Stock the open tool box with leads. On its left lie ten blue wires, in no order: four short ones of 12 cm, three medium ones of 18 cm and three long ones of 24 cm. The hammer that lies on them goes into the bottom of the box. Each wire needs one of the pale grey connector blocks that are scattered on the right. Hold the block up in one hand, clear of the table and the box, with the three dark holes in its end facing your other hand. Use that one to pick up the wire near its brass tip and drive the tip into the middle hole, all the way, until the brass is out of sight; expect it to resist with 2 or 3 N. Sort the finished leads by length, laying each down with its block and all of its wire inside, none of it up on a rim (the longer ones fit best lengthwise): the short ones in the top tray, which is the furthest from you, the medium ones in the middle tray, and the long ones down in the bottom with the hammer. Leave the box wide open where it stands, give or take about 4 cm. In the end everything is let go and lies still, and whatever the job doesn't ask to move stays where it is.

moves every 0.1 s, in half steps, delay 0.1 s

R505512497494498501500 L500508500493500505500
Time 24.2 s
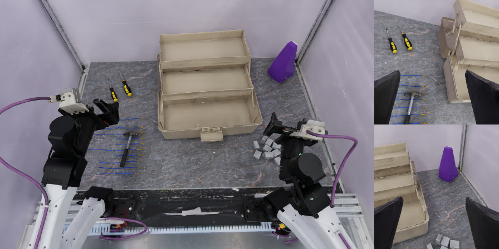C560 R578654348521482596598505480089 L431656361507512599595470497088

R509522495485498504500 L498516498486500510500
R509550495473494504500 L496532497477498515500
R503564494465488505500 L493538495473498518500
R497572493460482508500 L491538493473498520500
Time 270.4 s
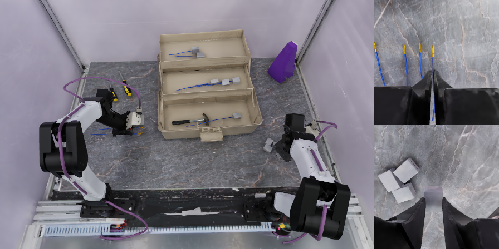C560 R595724346537588530552507415024 L440723370558581506500507400001

R500486502
R500486502
R500486502
R501484504
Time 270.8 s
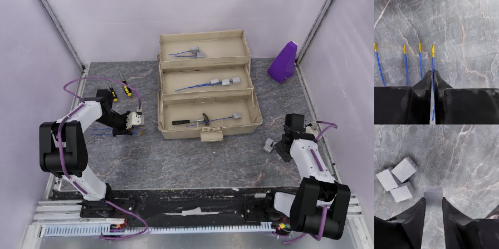C560 R595724345537588530552507415024 L440723370558581506500507400001

R501486506
R501490508
R501494506
R501498504
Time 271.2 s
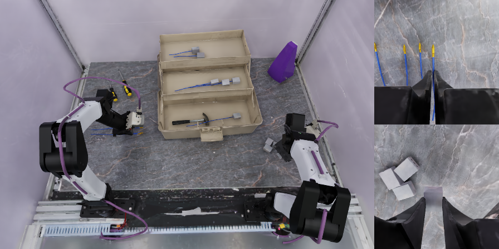C560 R595723346538587531552508415024 L440723370558581506500507400001

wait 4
R477490505507498507490 L524488486491498495500
R452478509512496514490 L549478473482496487500
R454478509512496514490 L546478475481496489500
R446474510514496516490 L552474462474494486500
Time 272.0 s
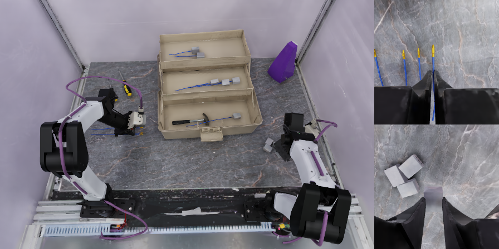C560 R592721347536587534553511416024 L444723369559580504499505400001

R444476506513498518490 L554472452468490483500
R433478504513496520490 L564470439462490482500
R427474503515496523490 L571468432459490479500
R427472503515498523490 L571466430457488479500
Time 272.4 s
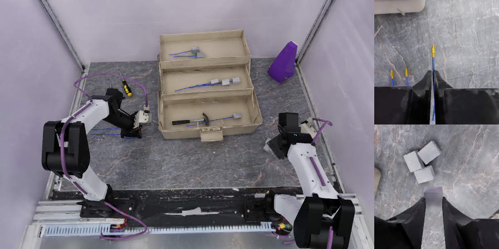C560 R585717348531586541554520418024 L452720364565576495500493400001

R427472503514498524490 L571464432455486479500
R427472503514498524490 L571464430454486481500
R427472503515500523490 L574466426452486483500
R443480501511500520490 L556472438460488486500
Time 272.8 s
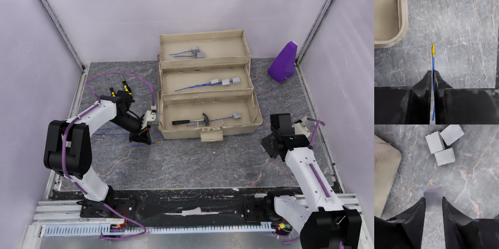C560 R575712349524584549554531422024 L463717355571568483501475403001

R443478501513502518490 L556472438459486488500
R447476504513502518490 L558472436457484489500
R441474505515500519490 L563472433457486489500
R438468511517500519490 L573466436459484492500
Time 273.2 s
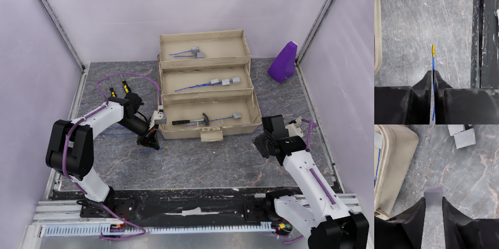C560 R566709350516582555553540425024 L472714348575561474503458409001

R437464515519502519490 L575460447461478492500
R439464517521502519490 L571458456464476495500
R436462519521504519490 L574454467468472499500
R438460521523504520490 L578452480471468504500
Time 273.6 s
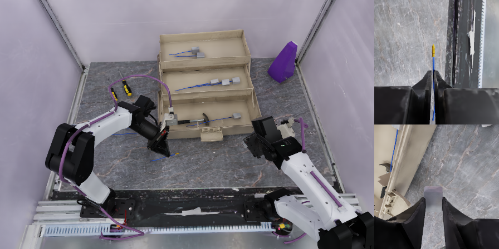C560 R557705350508579561551549430024 L483710340578555469507444418001

R438460523523504520490 L577454488475466506500
R440462523521504519490 L577450498479464507500
R442466523520504517490 L575448512484460510500
R444470524518504517490 L576446522490458511500
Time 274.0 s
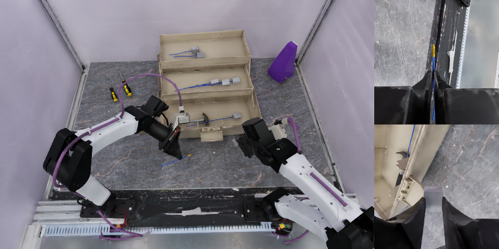C560 R547701350502574567548558435024 L495704335579553470517433428001

R446472522518504515490 L584444533492458511500
R452474521516504515490 L587448540495458509500
R459474518516504515490 L581458541495462509500
R471478518514504512490 L557480537497468508500
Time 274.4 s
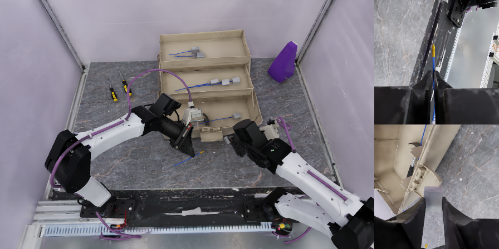C560 R540698351497570571546564438024 L507697335580555477530430435001

R481482515511504510490 L544496541497474508500
R486488514509502507490 L536500542501480504500
R488490512507502505490 L540494545506484501500
R486492510505500505490 L538492540506488499500
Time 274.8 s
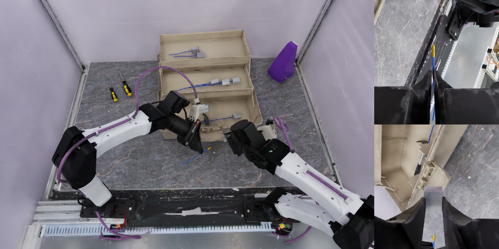C560 R538696352496568573543568440024 L513696338579558481538428441001

R489494508506500503490 L533492535508490499500
R489494508 L529490535509490497500
R489494508506500503490 L526494530509490497500
R489496508 L522494530509492497500
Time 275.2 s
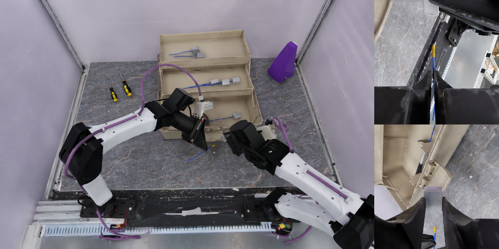C560 R537696352495567574543568440024 L517696340579558482539428443001

R491496507 L521492532509492497500
R491496507 L519492531509494497500
R493496507 L514492528508494499500
R493498507 L510494526506494499500
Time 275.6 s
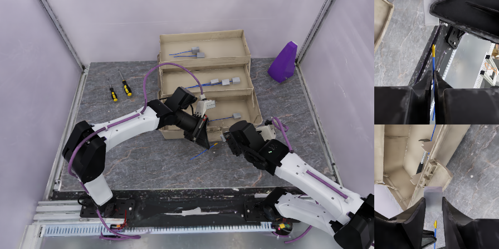C560 R537696352495567574542569441024 L519696342579558482539428443001

R493498507 L505496523506494499500
R495498507 L501498518506494499500
R495502505 L501498518506494501500
R498504502 L502498516506494501500
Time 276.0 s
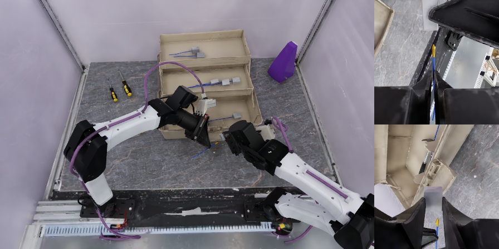C560 R536695353495566575541570442024 L519696343580558482539428442001

R500504500 L502498516506494499500
R502506498 L502498516506494499500
R502506498 L502496514504496499500
R502506498 L502496510
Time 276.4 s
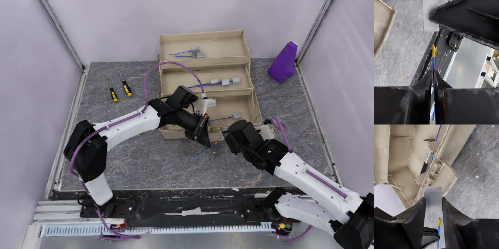C560 R535695353494565576541571442024 L519696343579558483540429442001

R502506498 L503496507
R502506498 L503494507
R503506496 L503496505
R502506498 L501496504
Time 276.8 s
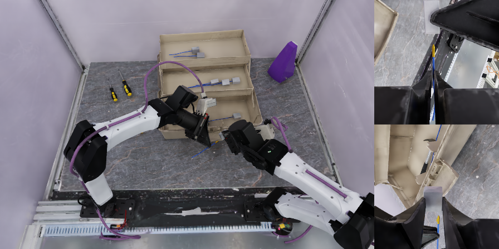C560 R535695353494565576541571442024 L520696344580558485540429442001

R502506498 L502496502
R502506498
R502506498
R502504498
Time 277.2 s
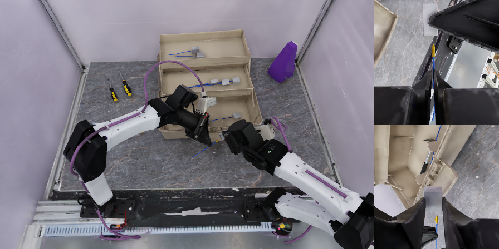C560 R535695353494565576541571442024 L520695344580558485540429441001

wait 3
L499502504
L500500510
L504500513
L507504509
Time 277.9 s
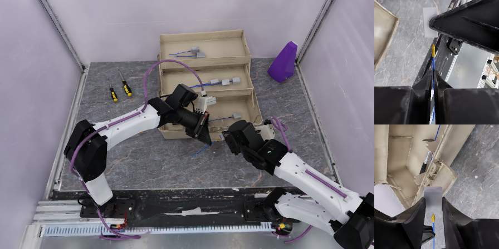C560 R536695353495565576541570442024 L520695346581557486540430441001

L504506501
L501508494
L497506491
L497506491
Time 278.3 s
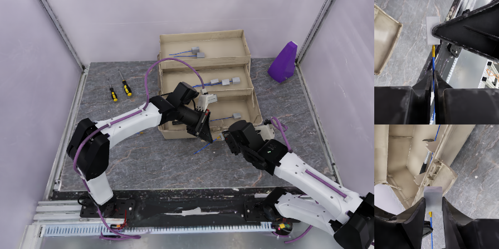C560 R536695353495565576541570442024 L521695347581557486540430441001

L497506491
L497506491
L497506491
L497506491
L499504492
L499504494
L499502496
hold
